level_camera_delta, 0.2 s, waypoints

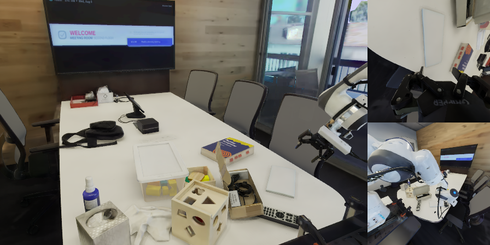R 556 507 1000, -49 83 26, -73 -55 40, 88. Camera 623, 0 33 94, 100 -1 0

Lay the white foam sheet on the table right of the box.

R498502502500500500499
